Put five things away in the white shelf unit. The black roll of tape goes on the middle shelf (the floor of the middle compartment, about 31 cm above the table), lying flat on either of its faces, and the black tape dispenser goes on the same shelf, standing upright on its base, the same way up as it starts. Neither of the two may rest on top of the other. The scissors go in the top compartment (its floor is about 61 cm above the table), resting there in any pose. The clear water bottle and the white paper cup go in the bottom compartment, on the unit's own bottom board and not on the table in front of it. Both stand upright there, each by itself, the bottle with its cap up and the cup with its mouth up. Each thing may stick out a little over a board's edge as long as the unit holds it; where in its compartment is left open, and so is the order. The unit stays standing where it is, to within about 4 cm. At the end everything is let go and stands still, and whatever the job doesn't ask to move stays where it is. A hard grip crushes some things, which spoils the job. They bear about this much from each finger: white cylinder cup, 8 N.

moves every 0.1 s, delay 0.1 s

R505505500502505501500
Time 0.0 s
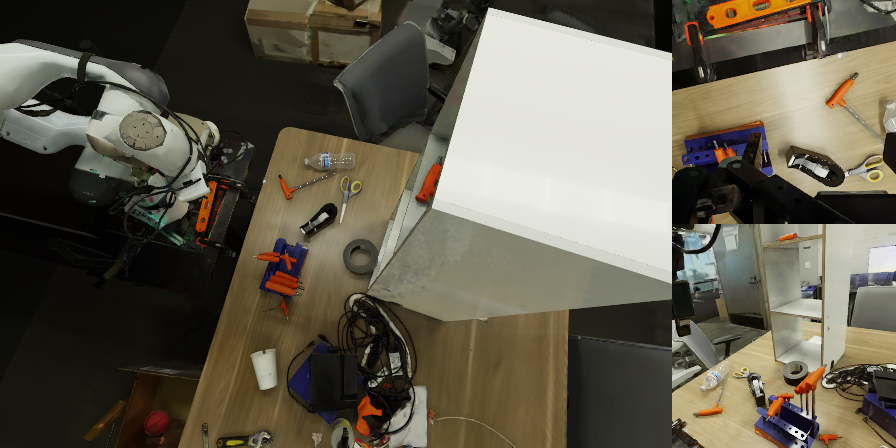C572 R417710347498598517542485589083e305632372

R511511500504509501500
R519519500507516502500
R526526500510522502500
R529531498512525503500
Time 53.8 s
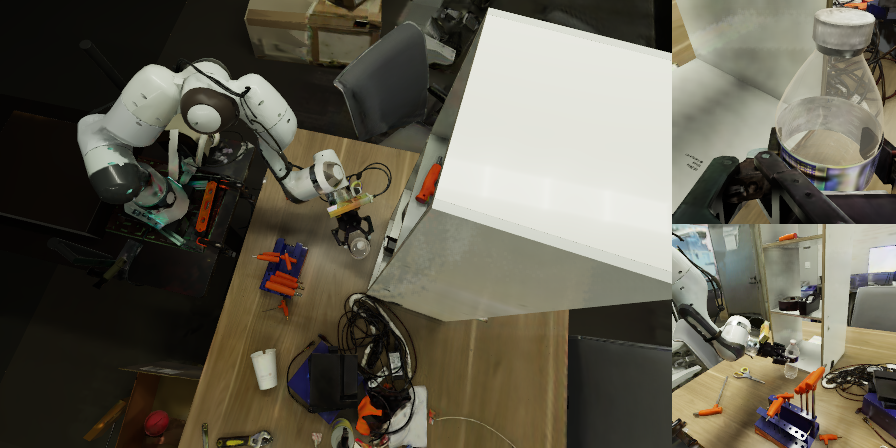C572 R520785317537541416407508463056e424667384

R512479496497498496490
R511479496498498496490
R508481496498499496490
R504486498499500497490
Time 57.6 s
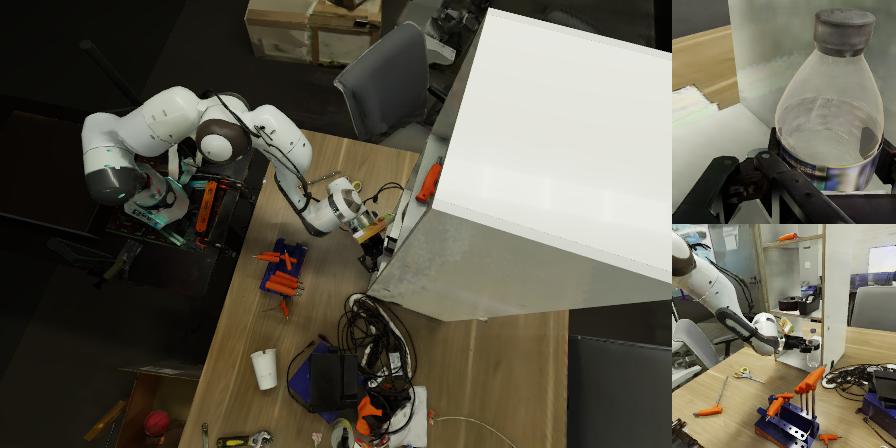C572 R545781296553531421417501445056e432680371

R510519499502499502490
R510516499502499502490
R509514499
R509513499
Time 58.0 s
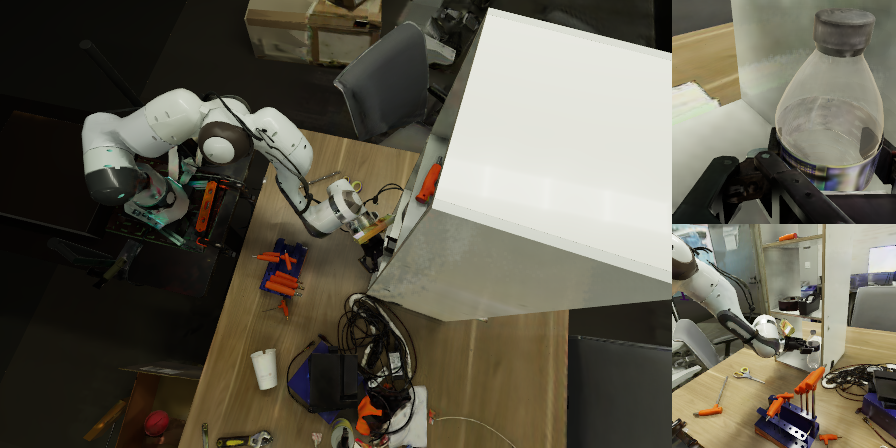C572 R545782296553530421417500444056e432682371

R508513499502499502490
R508514499502499502490
R507512499
R506508499
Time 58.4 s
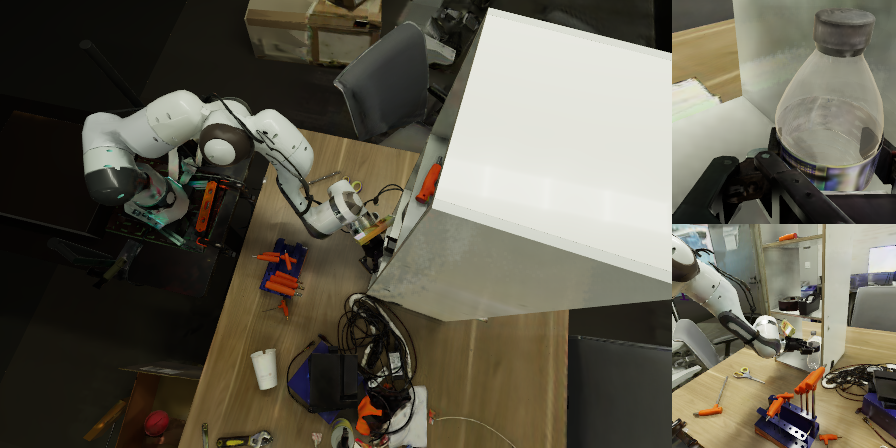C572 R546784296553532422417500444056e432683370

R505504501
R502504502
R500504502
R498504502
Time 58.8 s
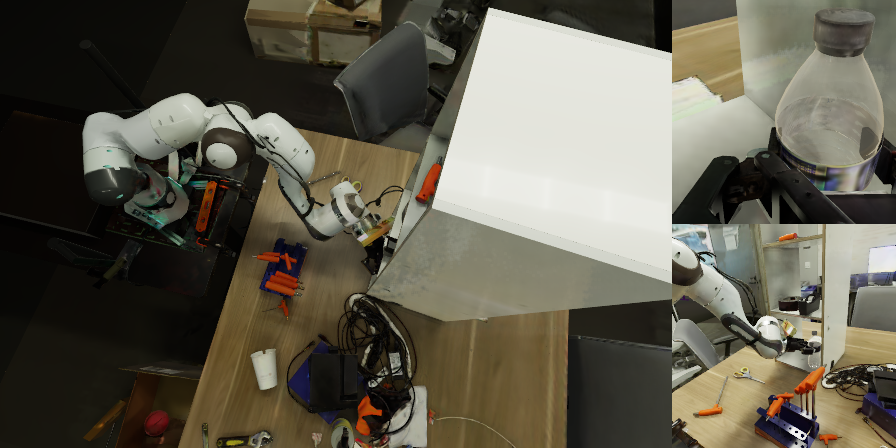C572 R548785295554532422418500443056e433685369

R498504502
R498504502
R498503502
R498503502
R498503502
R498503502
R498503502
R498503501501500500527
R498503501501500500527
R498503501501500500527
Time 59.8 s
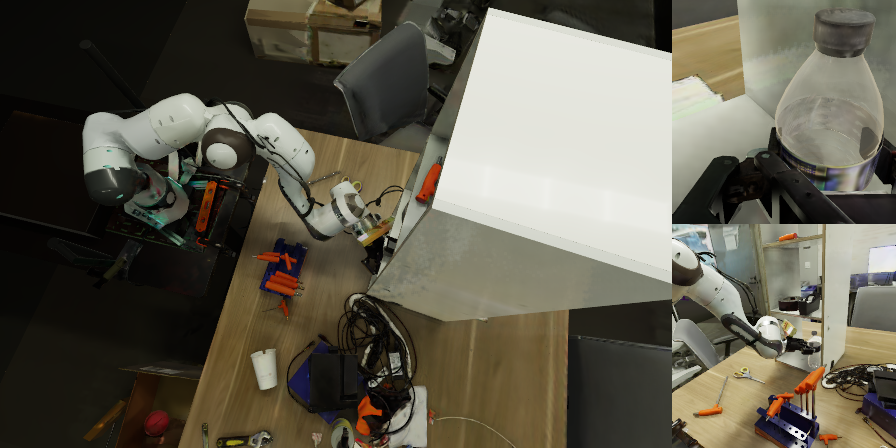C572 R548786296554533422418500443059e433685369

R498499499500501500520
R500493497499501499512
R502489497499501498505
R502489497
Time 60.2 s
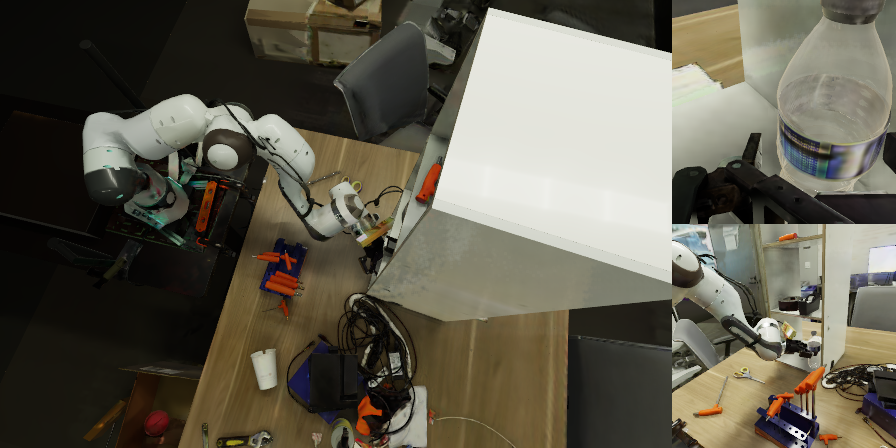C572 R547788297554535423418500443083e433686369

R501490497
R499492498
R498495499
R498497500
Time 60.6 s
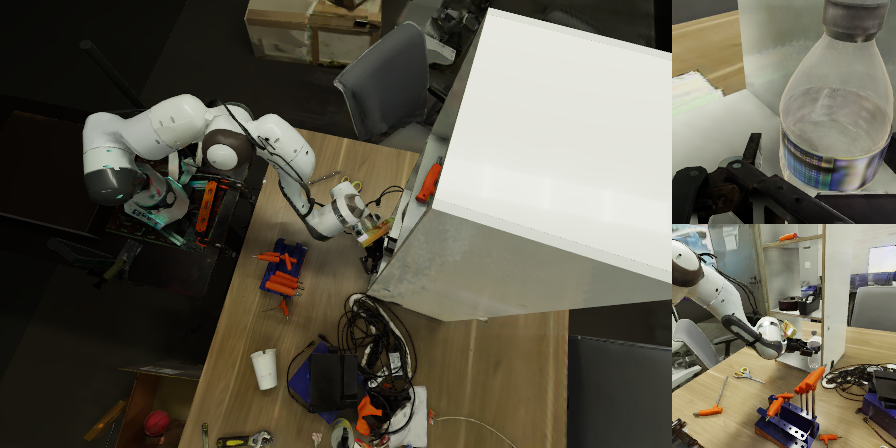C572 R548786296554533422418500443082e433686369

R497499500
R497500500
R489495512
R481491524
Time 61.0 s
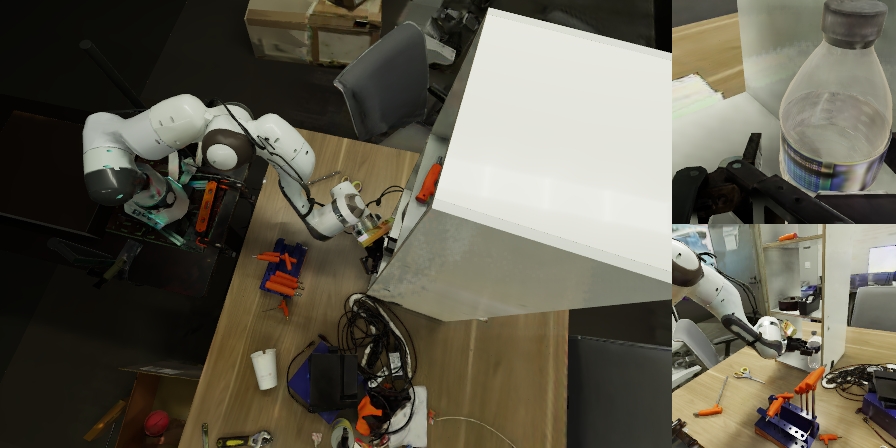C572 R548786296553533422417501444082e433685369

R475488536
R471486544
R468486546
R473488534
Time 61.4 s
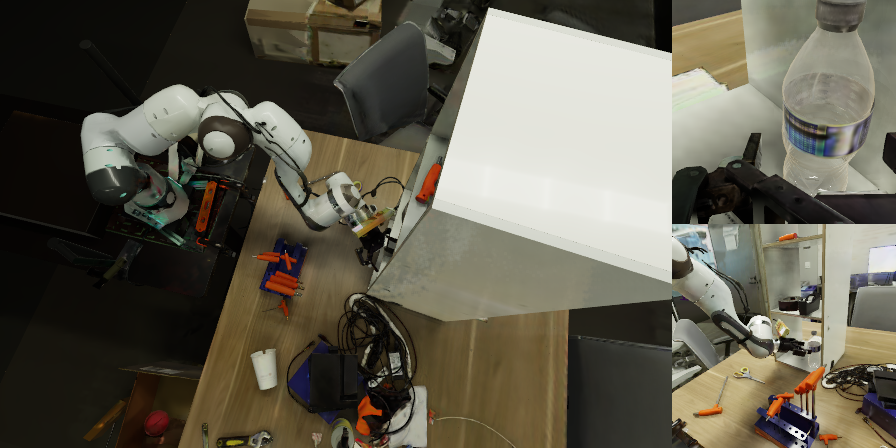C572 R543784305553533422417501444082e431680375

R475496532499501501500
R477502532500502501500
R477508536501503500500
R481509530501503500500
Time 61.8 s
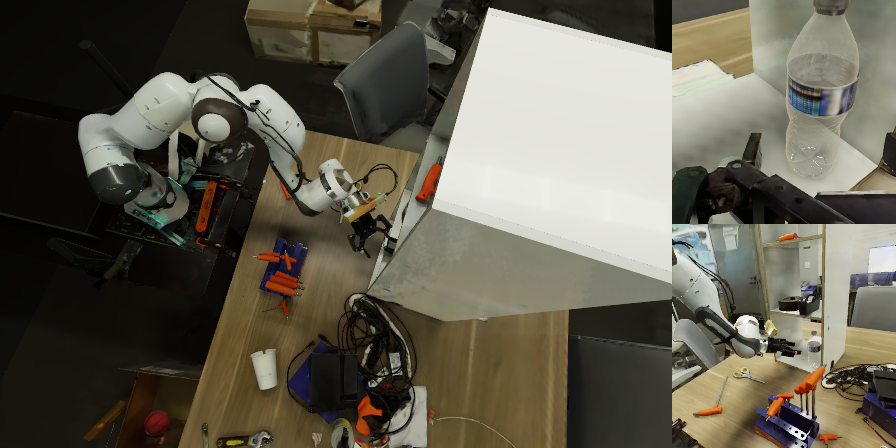C572 R537783316553533422417500444082e428675382

R483510533503506500500
R484512535504509499500
R485514540505511499500
R489510533504509501500
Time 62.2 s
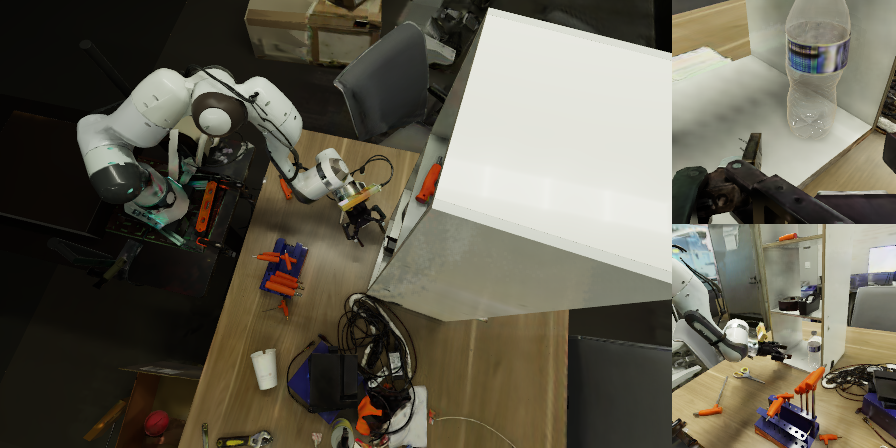C572 R532787326549535420414504449082e426674387

R492511535504510501500
R494512536505511501500
R495514540506513501500
R498513532505510501500
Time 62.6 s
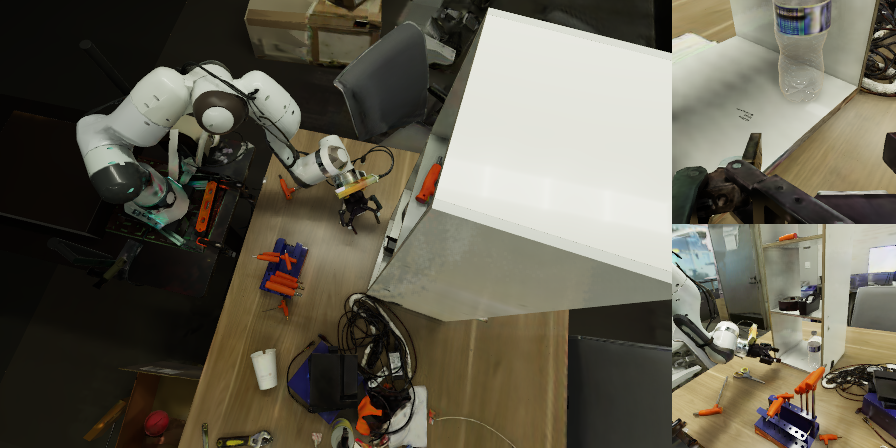C572 R528791337540539417409507459082e425675389

R498514534505510502500
R496516534505510502500
R495519539506511502500
R497517532504509502500
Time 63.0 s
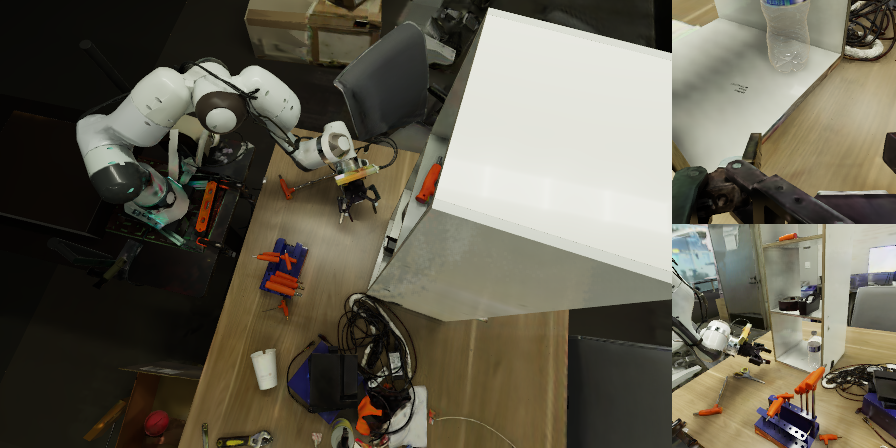C572 R525793348531544416405510470082e425676391

R497516533504509502500
R495516535505510503500
R493516540506510503500
R496514534505508503500
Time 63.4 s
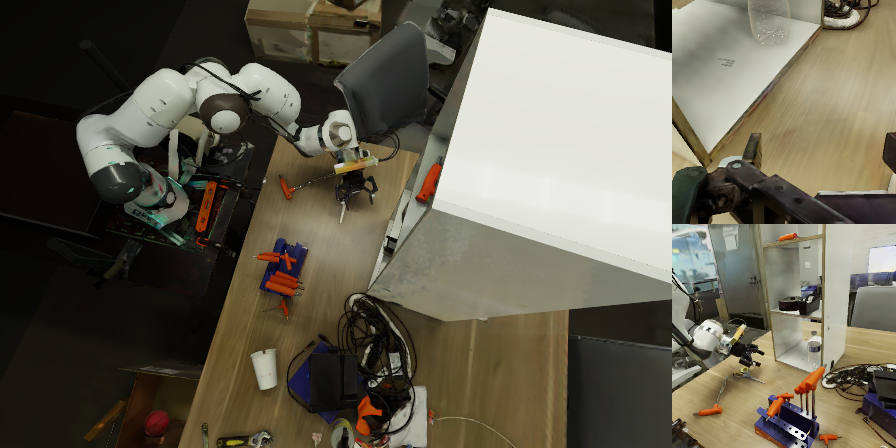C572 R521796359522549416402510481082e425678393

R494513535505508504500
R492513536506510504500
R490514539506510505500
R493513534505509504500
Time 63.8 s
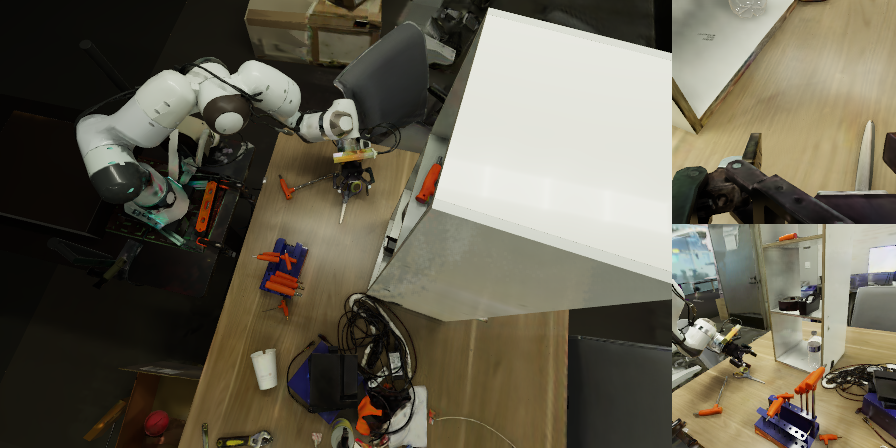C572 R517797370513555417401509491082e425681394

R493514529506509504500
R494515524506509504500
R495516520506509505500
R496515518505508505500
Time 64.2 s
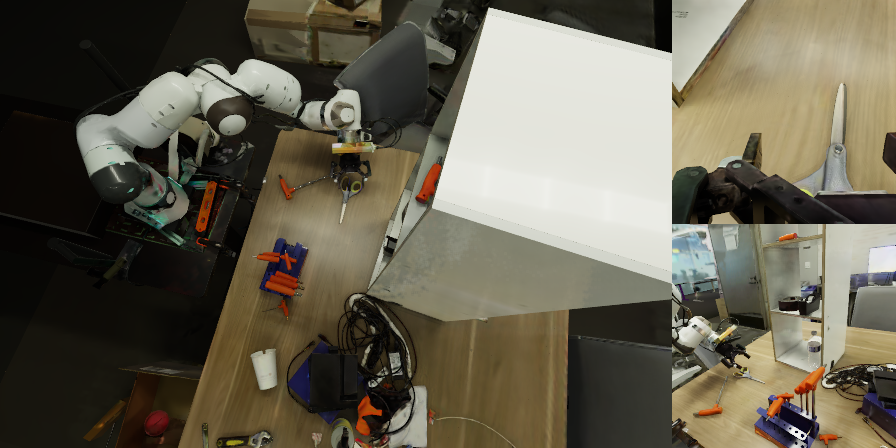C572 R513799379504559420400507500082e425684395

R498515514505507504500
R500514512504506503500
R502513507503504503500
R501513506504505503500
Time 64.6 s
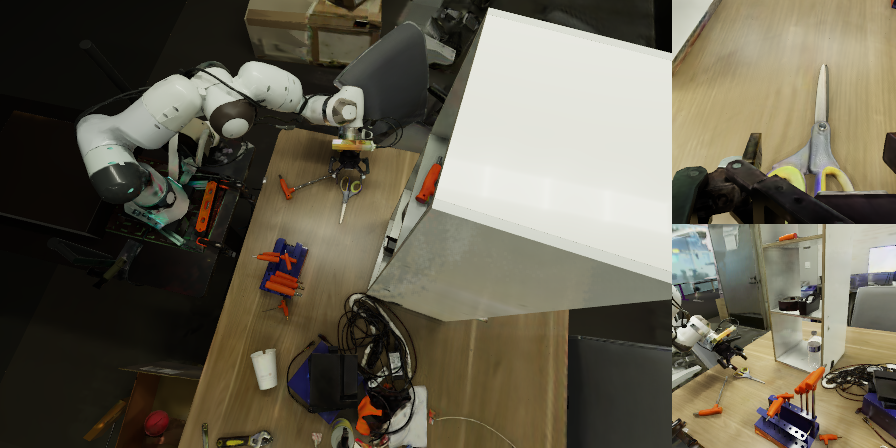C572 R511800383497562422400505507082e425687396

R500514506504506504500
R498514507505507504500
R499514507505507504500
R501513505504505503500
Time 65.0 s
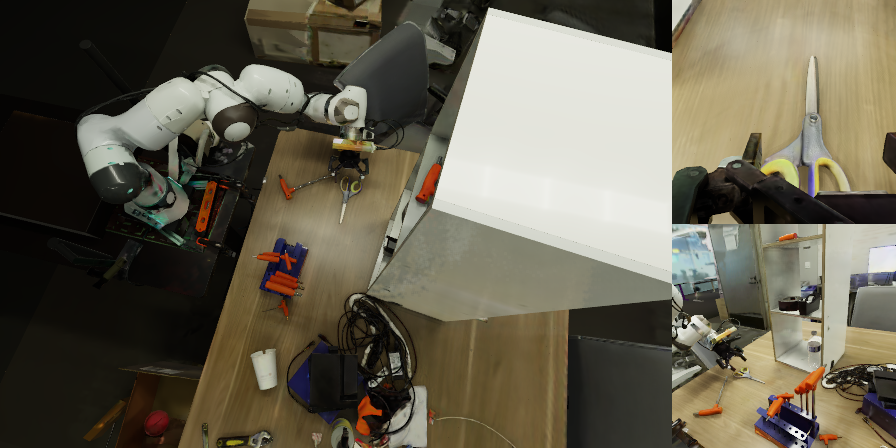C572 R509802385492564424401503513082e425689395

R502511504503503502500
R503510503502501502500
R503509502502501502500
R503509502
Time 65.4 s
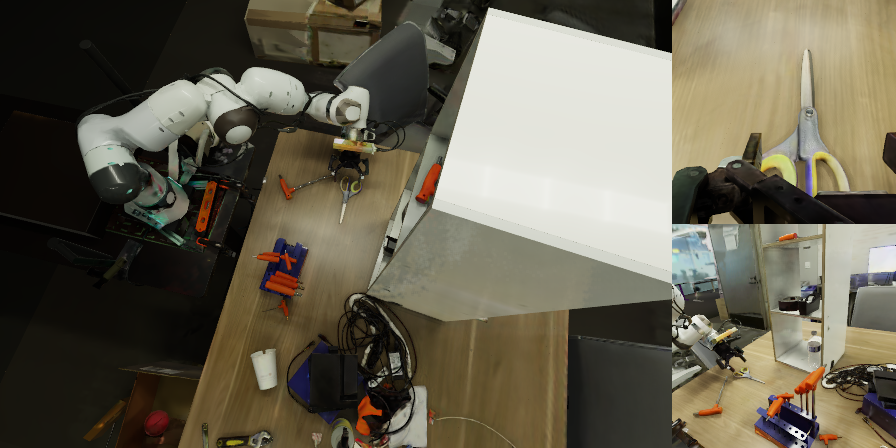C572 R509802385489565425401502516082e426692394

R503508502
R504507501
R504504502
R504501502
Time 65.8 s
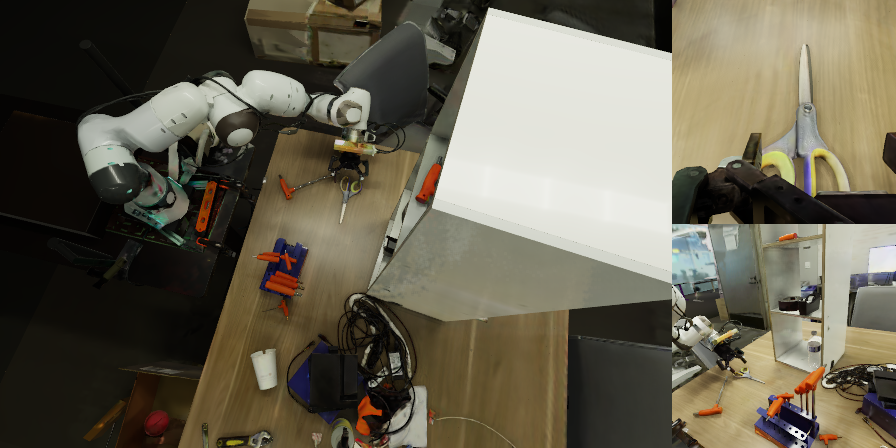C572 R509805385487566426401500517082e426694394

R503499502
R501498502
hold
hold
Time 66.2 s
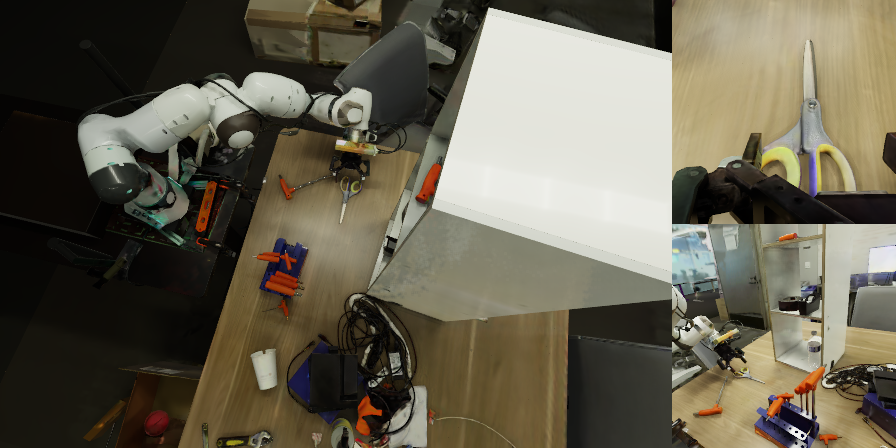C572 R510805386487566426401500517082e426696394

hold
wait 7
R497507489500500500463
R495513481500500500463
R496513479500500500465
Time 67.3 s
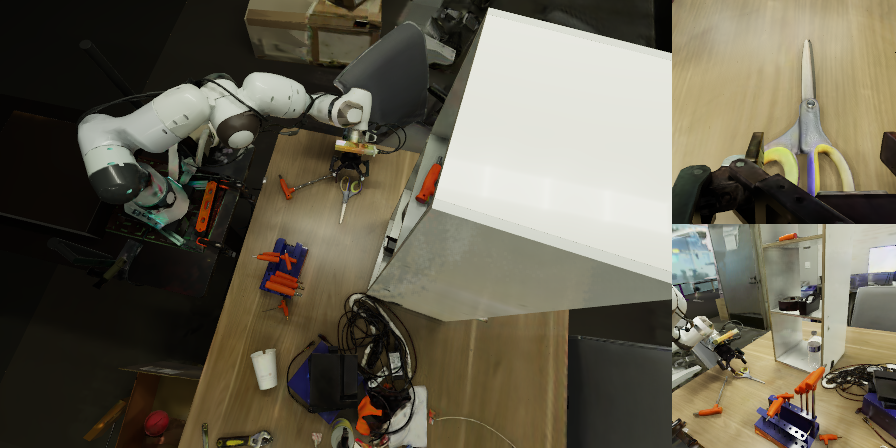C572 R509806385487566426401499517075e426696394

R498514478500499499475
R501512480500499498483
R502511482500499497491
R503509485500499497500
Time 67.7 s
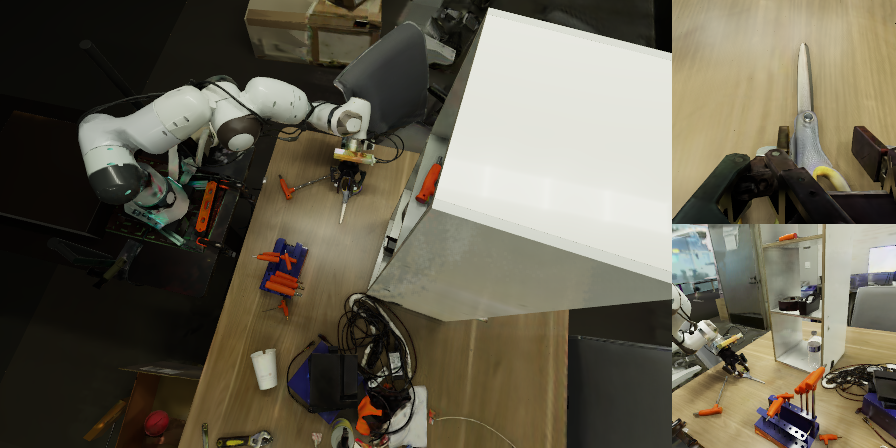C572 R507810379485566426402497518045e427695392

R504507487500498496500
R504505489499498496500
R504505490499498496500
R504505490499498497500
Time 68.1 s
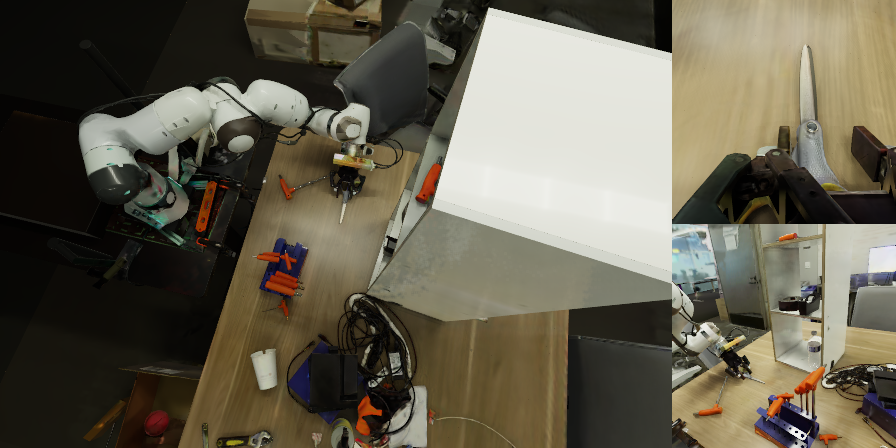C572 R506813376485566426402497518045e428695391

R504506490499498497500
R505505491500498497500
R506503493500498496500
R507502494499498496500
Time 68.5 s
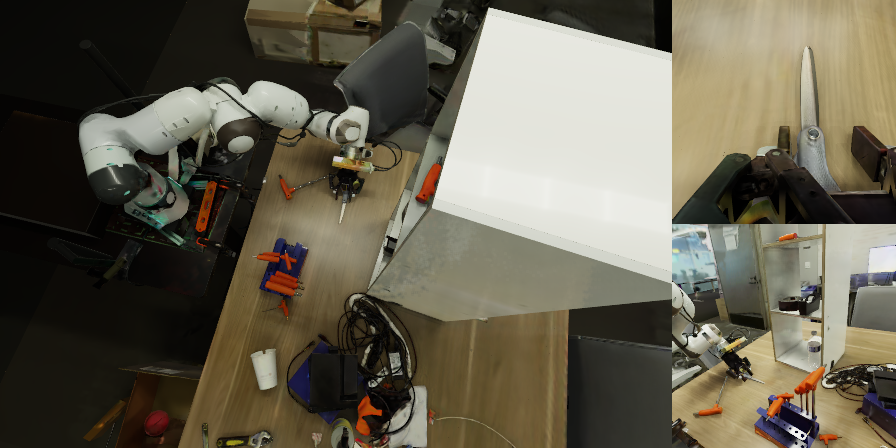C572 R505815374484566427402497518045e428695390

R507500496499498496460
R507499496499498496460
R507499497499498497460
R504500497499499497467
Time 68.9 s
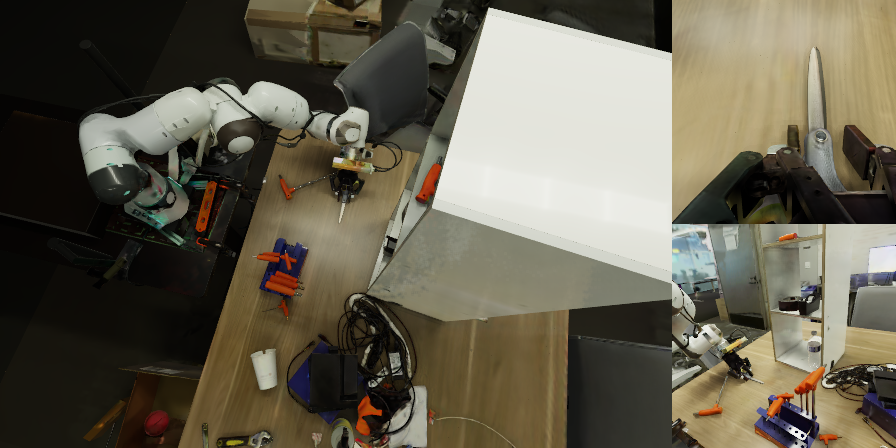C572 R506815374486566426401498517029e428695390

R502500498500499498475
R500500499500500499480
R500500499500500500480
R500500499500500500480
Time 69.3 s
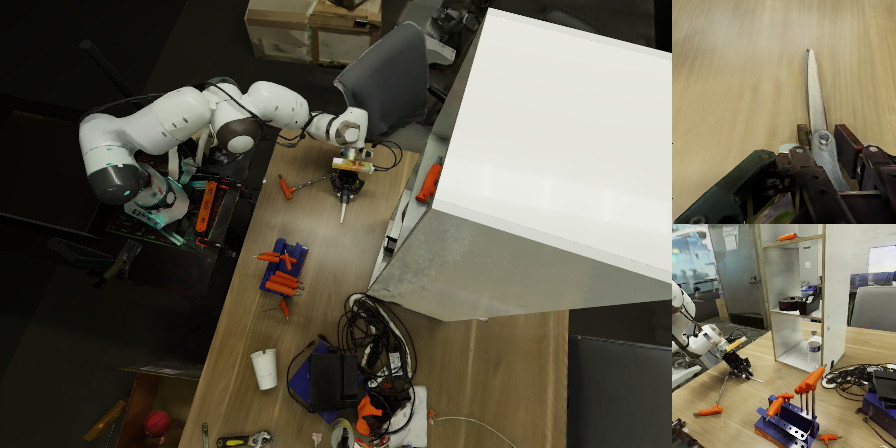C572 R507815373488566426401500516020e428694390

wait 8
R501487499
R501473498501499501490
R502451494502497502490
R503432492503495504490
R502420488505492506490
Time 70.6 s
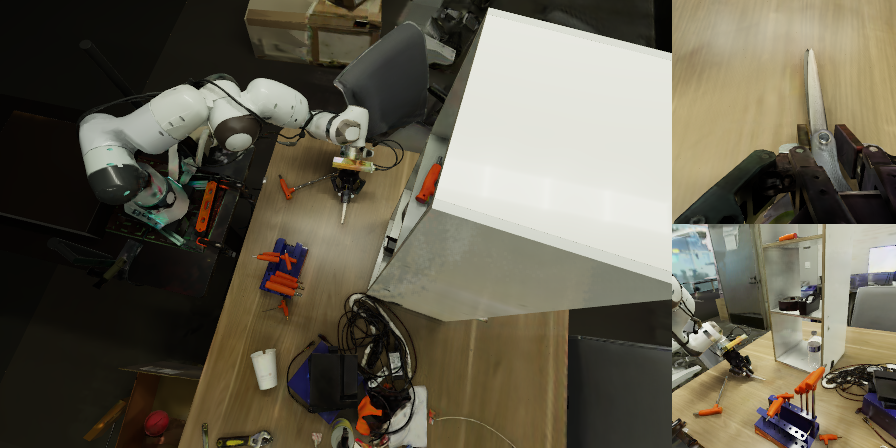C572 R508809372489566426401500516020e428689389

R500415487507490508490
R497416485509488509490
R494418484510487510490
R493420483511485511490
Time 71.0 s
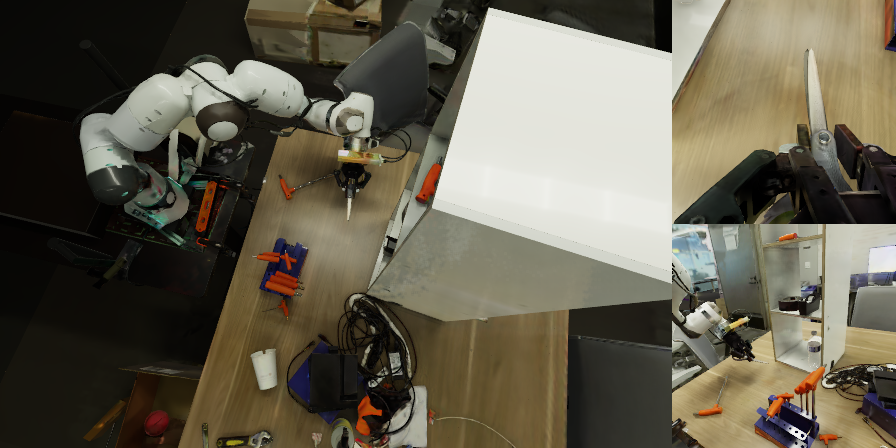C572 R511786368491570429400495507020e425669385

R493422483511484512490
R493422483511483512490
R493423484511482511490
R490424486510483510490
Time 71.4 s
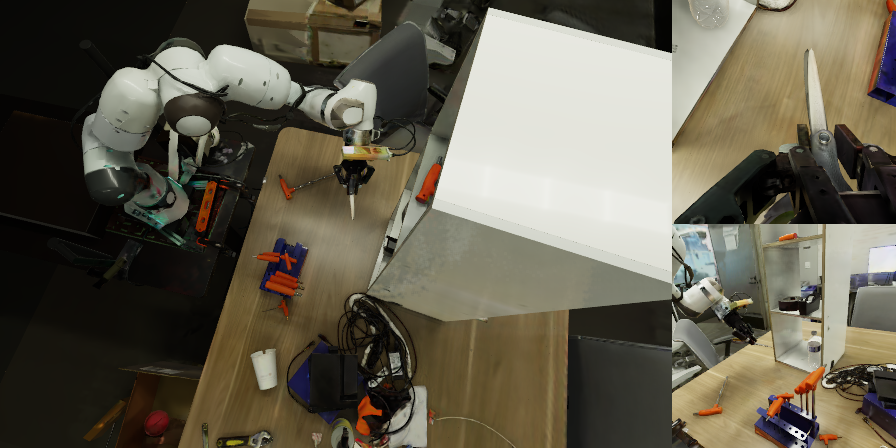C572 R512763361493575435401485492020e418651377

R488424487509483509490
R484425489509484509490
R482425491508484508490
R478426493508485507490
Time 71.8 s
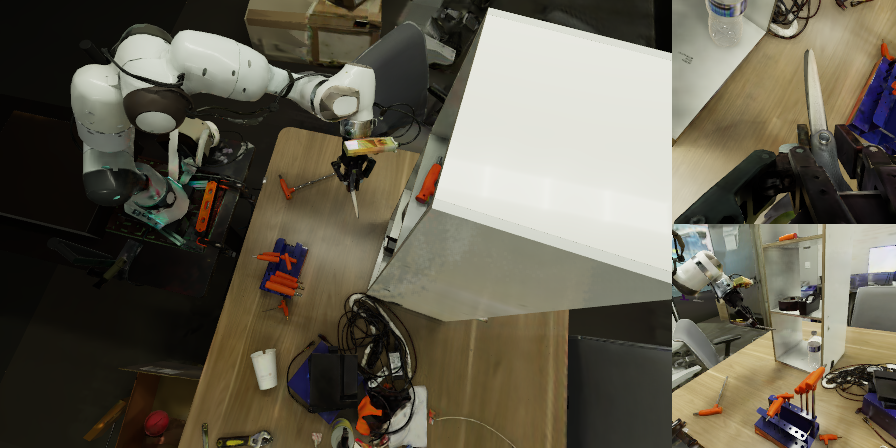C572 R511741355498579439405479475020e407637370

R475426493507485507490
R471426494505485506490
R469426494504486505490
R466426495503486504490
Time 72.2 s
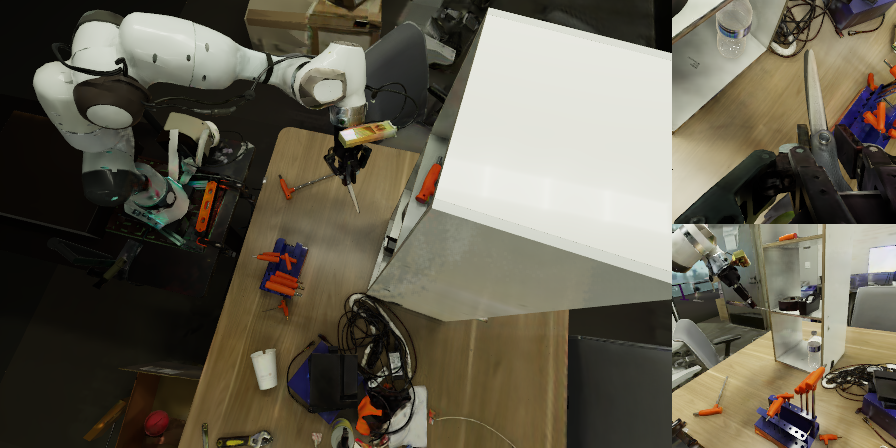C572 R507719351505581442411477461020e393626366

R464427496503486503490
R464427495502486503490
R464428493502486502490
R470428489501486501490
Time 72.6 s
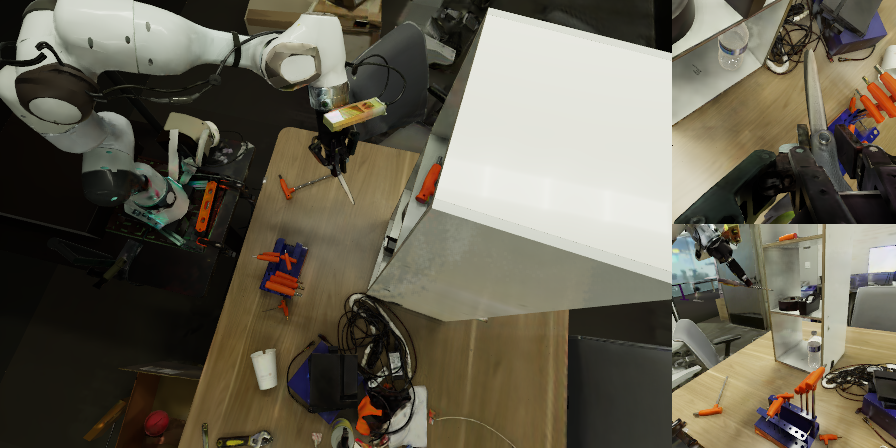C572 R500697348512581442417477449020e377619363

R475428484500485501490
R484430477498484500490
R493431470497483499490
R506436463495483498490
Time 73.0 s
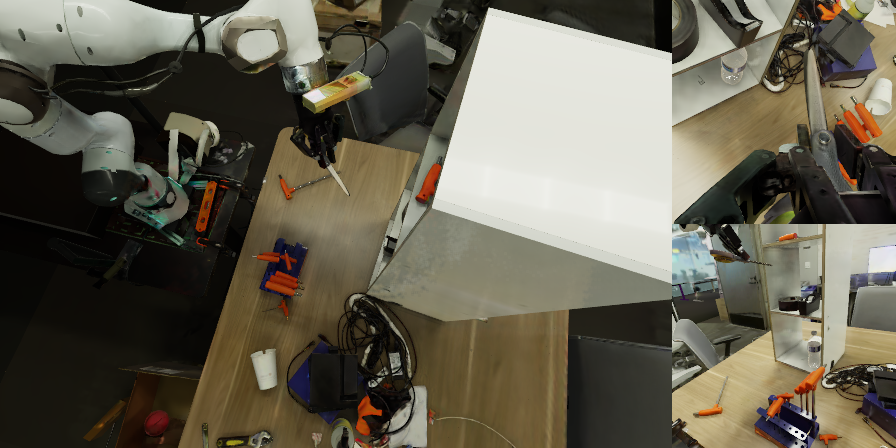C572 R494676343522579443425477438020e362615361

R518439458494482497490
R529447454493483496490
R538451452492483496490
R535463462493487497490
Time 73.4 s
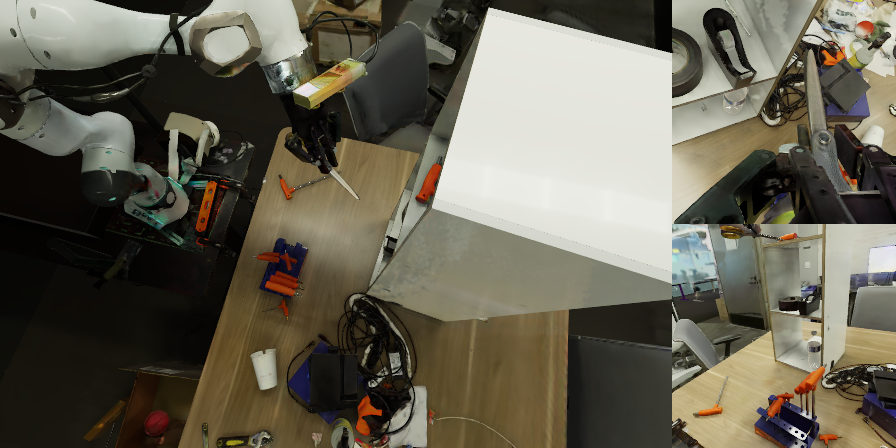C572 R497659330535575444434477428020e355615358

R529474474495491499490
R524482486496494500490
R522486492497496500490
R521487493497497500490
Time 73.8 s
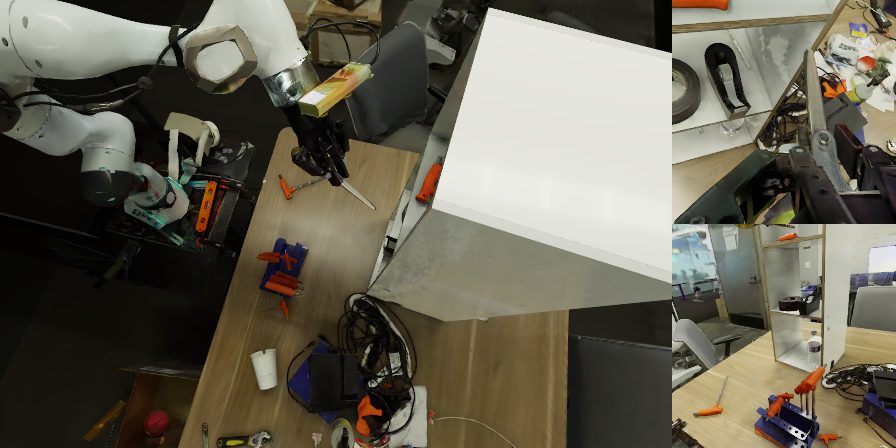C572 R502653322542571444440475424020e355615357

R520486492498497500490
R519486490498497500490
R518486491498497500490
R516488493
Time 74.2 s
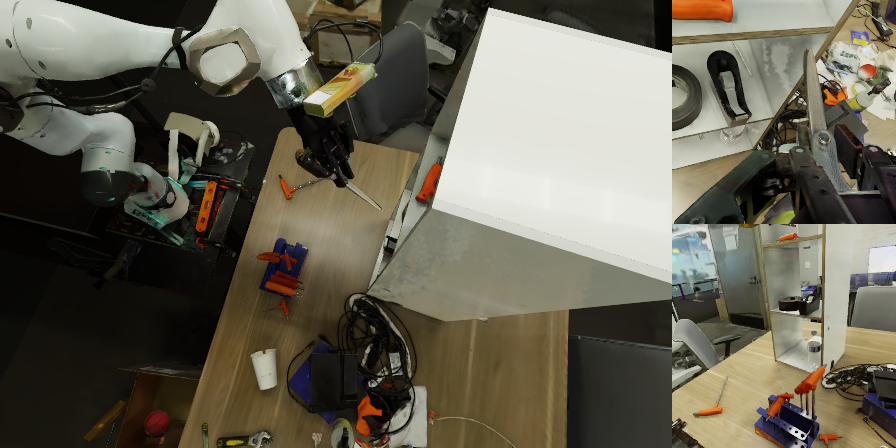C572 R504652321543570444441475423020e357615357

R514489495
R513490497
R513490497
R511491497
